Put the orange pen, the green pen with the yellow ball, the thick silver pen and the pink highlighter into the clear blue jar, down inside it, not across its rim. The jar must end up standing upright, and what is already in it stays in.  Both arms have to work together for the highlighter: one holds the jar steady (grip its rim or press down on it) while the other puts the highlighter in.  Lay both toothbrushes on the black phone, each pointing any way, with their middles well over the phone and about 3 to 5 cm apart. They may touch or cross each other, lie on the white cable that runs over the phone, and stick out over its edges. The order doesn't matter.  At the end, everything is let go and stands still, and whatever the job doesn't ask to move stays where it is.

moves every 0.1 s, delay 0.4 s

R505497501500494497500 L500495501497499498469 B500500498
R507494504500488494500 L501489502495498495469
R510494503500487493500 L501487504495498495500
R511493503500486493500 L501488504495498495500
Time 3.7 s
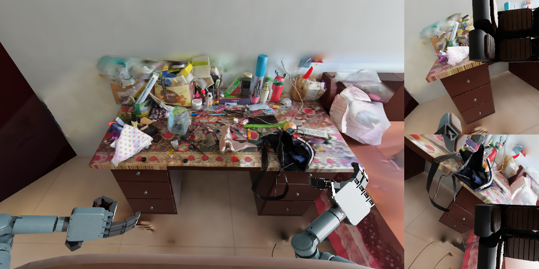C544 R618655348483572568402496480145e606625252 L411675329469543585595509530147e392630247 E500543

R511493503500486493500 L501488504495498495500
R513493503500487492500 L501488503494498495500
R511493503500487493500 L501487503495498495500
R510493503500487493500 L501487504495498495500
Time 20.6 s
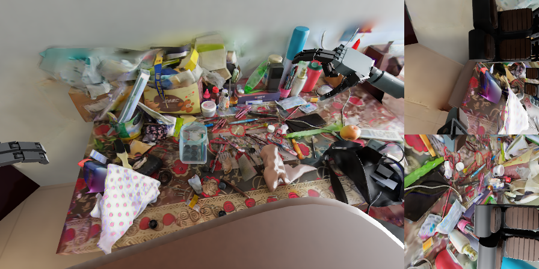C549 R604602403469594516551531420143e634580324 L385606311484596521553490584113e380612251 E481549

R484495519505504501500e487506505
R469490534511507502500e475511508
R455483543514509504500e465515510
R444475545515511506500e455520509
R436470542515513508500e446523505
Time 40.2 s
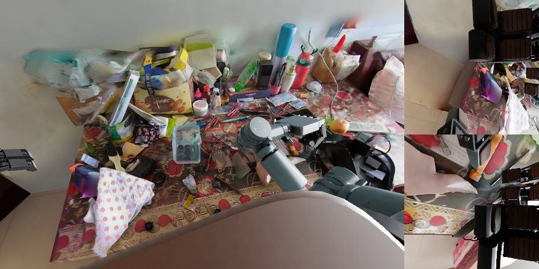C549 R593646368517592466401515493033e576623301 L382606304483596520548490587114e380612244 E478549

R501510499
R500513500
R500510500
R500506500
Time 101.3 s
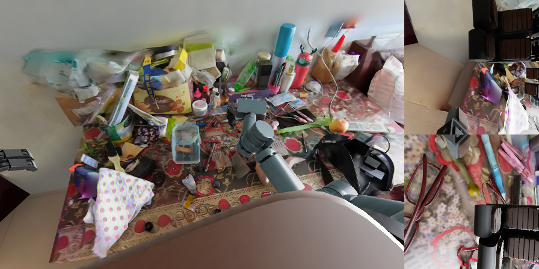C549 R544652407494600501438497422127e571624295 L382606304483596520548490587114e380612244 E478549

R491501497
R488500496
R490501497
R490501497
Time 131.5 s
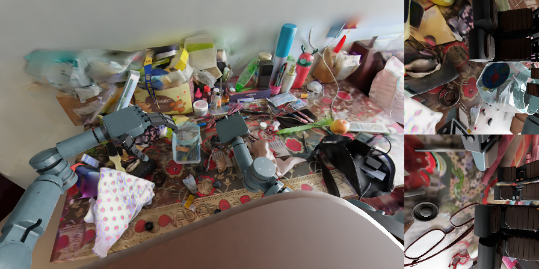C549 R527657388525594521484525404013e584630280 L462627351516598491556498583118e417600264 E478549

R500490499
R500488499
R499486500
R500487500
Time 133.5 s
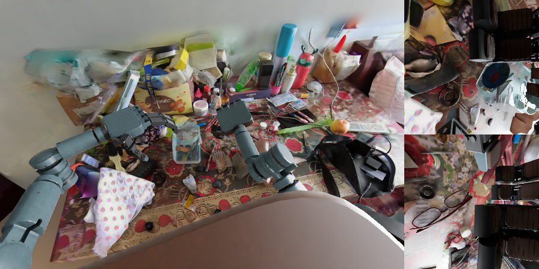C549 R528643388526594520485524404009e583630280 L462627351516598491556498583118e417600264 E478549

R500497500
R500497500
R500497500
R500498500
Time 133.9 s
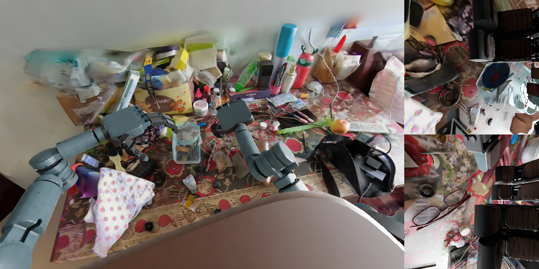C549 R528641388526594520485524404009e583630281 L462627351516598491556498583118e417600264 E478549

R500498500
R500498500
R500498500
R500498500
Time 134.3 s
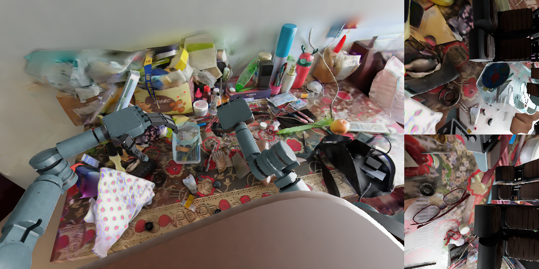C549 R528640388526595520485524404009e583630281 L462627351516598491556498583118e417600264 E478549

R500497500
R500497500
R500498501 L500500500
hold
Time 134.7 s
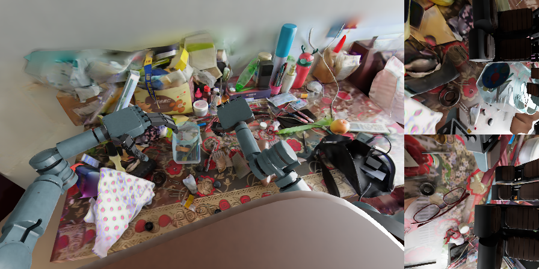C549 R528639388526595520485524404009e584630282 L462627351516598491556498583118e417600264 E478549

hold
hold
hold
R499499501e500500500
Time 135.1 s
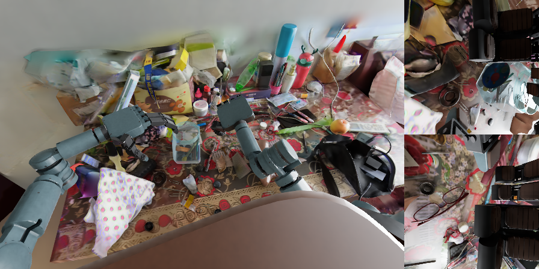C549 R528638388526595520485524404009e584630282 L462627351516598491556498583118e417600264 E478549

R496494503502498500500e500500502
R493488506506496499500e501500504
R490483509508495499500e500500507
R486477511510494498500e500499509
R483472511512492497500e500498512
R480468511514490496500e501498513
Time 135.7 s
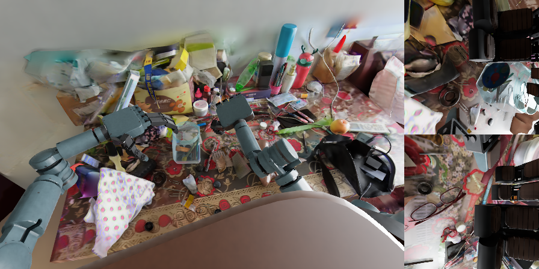C549 R527636389526594523487527405009e584630283 L462627351516598491556498583118e417600264 E478549

R478465510515489496500e501497515
R475462507517488495500e501497517
R473461504518487495500e501496518
R471461501519486494500e501495519
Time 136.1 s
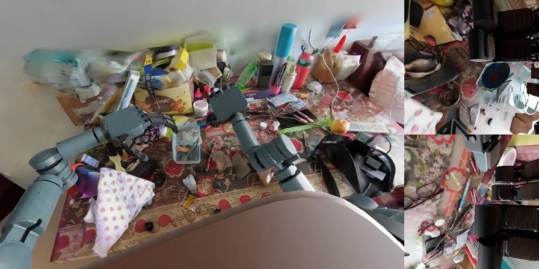C549 R520625394526588541498543410009e584629287 L462627351516598491556498583118e417600264 E478549

R471462497520485492500e501494520
R470465492520484492500e503493521
R472469489520484491500e502493521
R472473485519484490500e502492521
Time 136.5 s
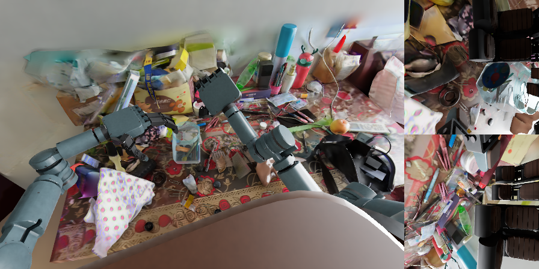C549 R508609396522571567519564425009e585627294 L462627351516598491556498583118e417600264 E478549

R474477482520484489500e502491521
R476483479520483488500e503490521
R480489479519483488500e503489521
R483494478518484488500e502489520
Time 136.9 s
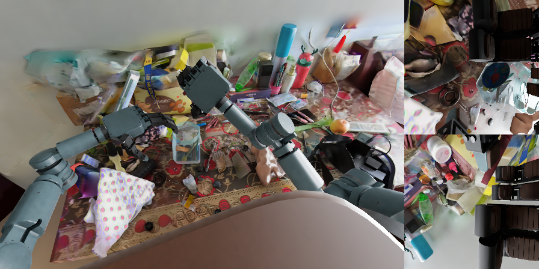C549 R495594392510545589544578455009e585624303 L462627351516598491556498583118e417600264 E478549

R487500479517485487500e503489518
R491505479516485486500e503488519
R496509481515486486500e503488517
R500512483514486486500e503488516
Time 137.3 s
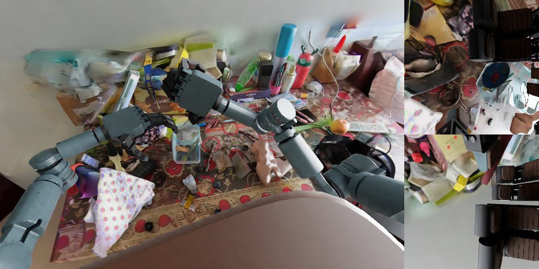C549 R485588382491518598565575492010e587620311 L462627351516598491556498583118e417600264 E478549

R503513486512487487500e503488515
R506515488511488487500e503488514
R509516490510490488500e503489512
R511515491509490489500e503491511
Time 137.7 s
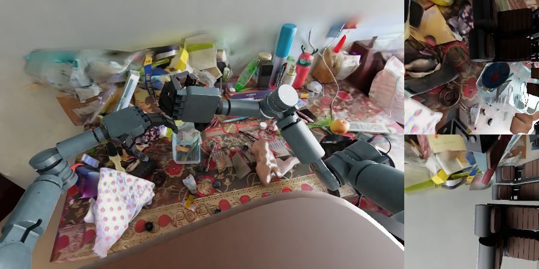C549 R481591373470499595578558525010e588615319 L462627351516598491556498583118e417600264 E478549

R511513494507491490500e502491510
R511512496506493491500e502492509
R511510497505494492500e503494507
R510508498504495494500e502495505
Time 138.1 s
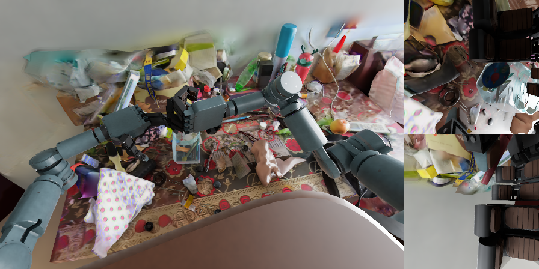C549 R484598367452492588580536547010e589610325 L462627351516598491556498583118e417600264 E478549

R507506499503497496500e502497503
R504504500502499497500e501499502
R502501500e501500501
hold
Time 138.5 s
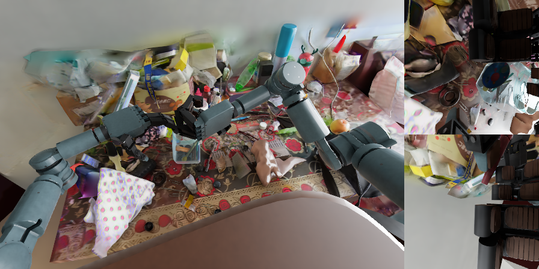C549 R489603365442492581578521558010e590607328 L462627351516598491556498583118e417600264 E478549

hold
hold
hold
R500507499
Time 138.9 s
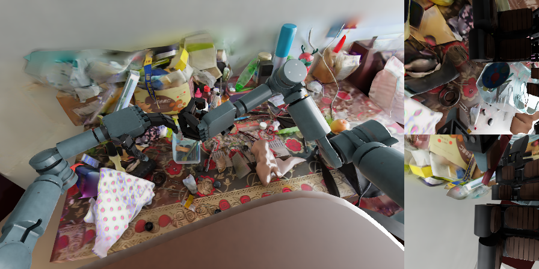C549 R491604365440492580578517560010e591606329 L462627351516598491556498583118e417600264 E478549

R500512498
R499514497
R499514497
R500515497
R500515497e496508492
R500515497e495508491
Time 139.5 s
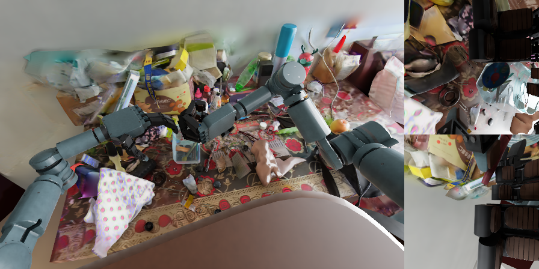C549 R491607364440491580578517560010e591607328 L462627351516598491556498583118e417600264 E478549

R499513496
R500508498499500500525
R500503499499500500525
R500501500500500500510
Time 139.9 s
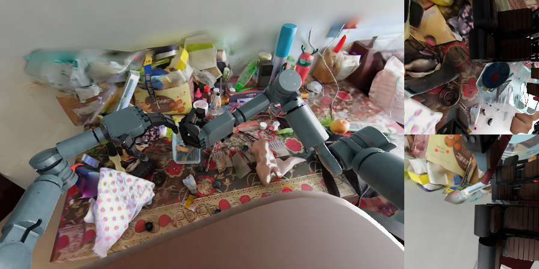C549 R491613363440491580578516560010e591610325 L462627351516598491556498583118e417600264 E478549

hold
hold
hold
hold
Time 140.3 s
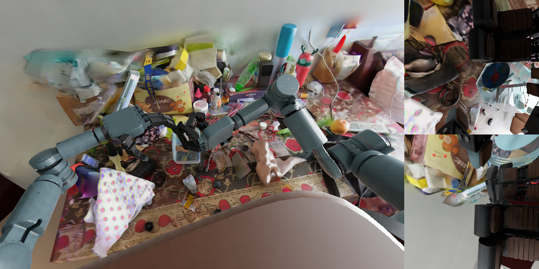C549 R491615363440492580578517560030e590611324 L462627351516598491556498583118e417600264 E478549

hold
R500495500
R500491500
R500490500
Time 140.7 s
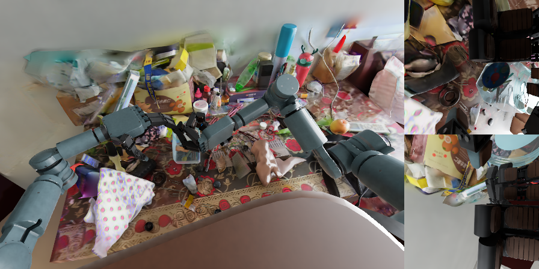C549 R491615363440492580578517560030e590611324 L462627351516598491556498583118e417600264 E478549

R500489500
R500490500
R500491500
R500489500 L501497501
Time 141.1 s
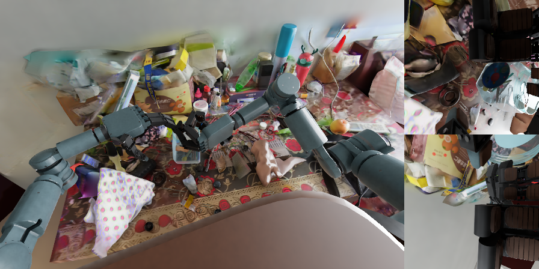C549 R490614362440493580578517560030e590611324 L462627351516598491556498583118e417600264 E478549

R500487500e493498500 L502495502
R500488500e492499500 L503494502
R499489500 L503494502
R500491500 L502496501
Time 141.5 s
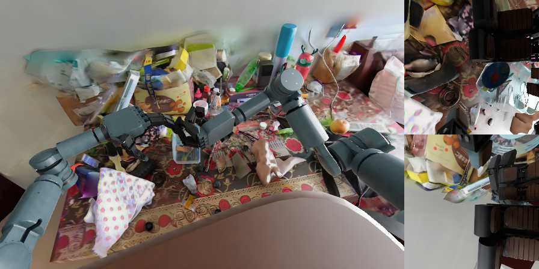C549 R490609362440493580578517560030e590610325 L462627351516598491556498583118e417600264 E478549

R500491500 L498493498
R500492500 L494489496
R500492500 L493490496
R500492500 L493490496
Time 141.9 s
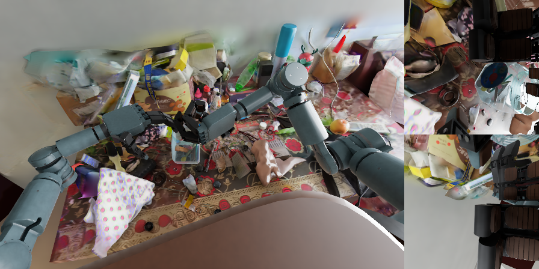C549 R491604363441493580578517560030e588609326 L462625352515598491556499583116e417599265 E478549

R500492500e493499499 L493490496
R500492500e492499499 L492490496
R499496500 L496495498
hold
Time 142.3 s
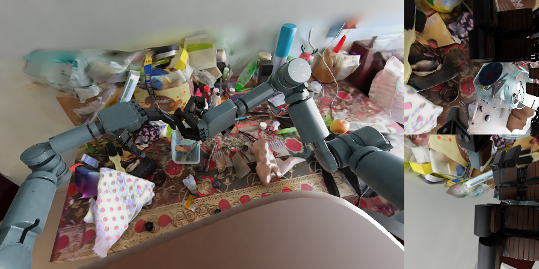C549 R491601363441493580578517560030e587608327 L461620350516598491556499583116e417600264 E478549

hold
hold
R503495495501498501500e504499502
R509482482504494501500e513496506
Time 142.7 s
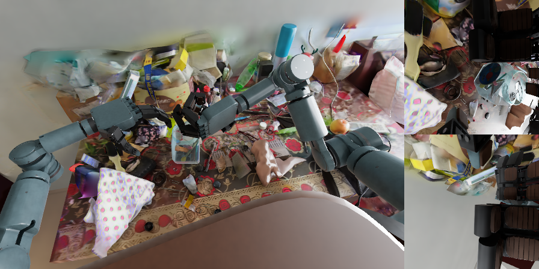C549 R491598363441492580578517560030e586607327 L458617349515598492556498583116e416601263 E478549

R517474466506489500500e523492511
R522477455507486498500e529489512
R523487455507487496500e527490510
R517496469505491497500e518494505
R507500488502497499500e508498502
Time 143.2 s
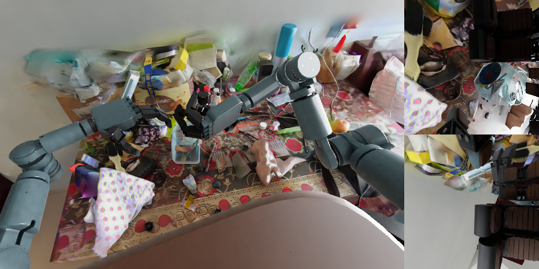C549 R493593356435489575574516566030e589606328 L458617349515598492556498583116e416601263 E478549

hold
hold
hold
hold
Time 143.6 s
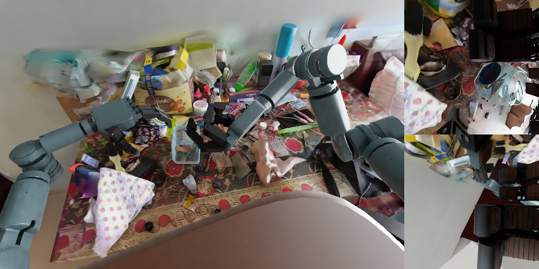C549 R500588341423487563562508578031e598603331 L458617349515598492556498583116e416601263 E478549

hold
hold
hold
hold
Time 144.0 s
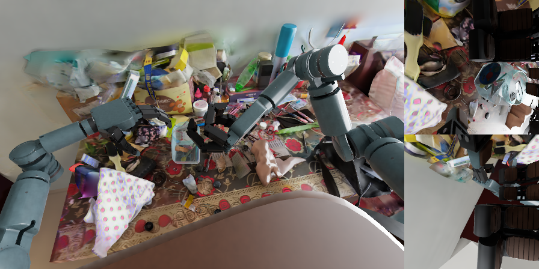C549 R500588340423487563563508578031e599602332 L458617349515598492556498583116e416601263 E478549

hold
hold
hold
hold
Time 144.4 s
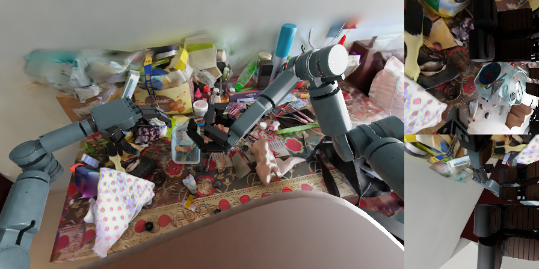C549 R500588340423487563563508578031e599602332 L458617349515598492556498583116e416601263 E478549

hold
hold
hold
hold
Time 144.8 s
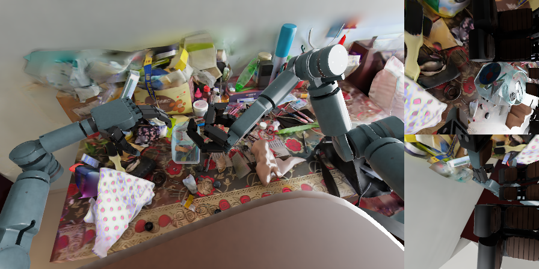C549 R500588340423487563563508578031e599602332 L458617349515598492556498583116e416601263 E478549

done
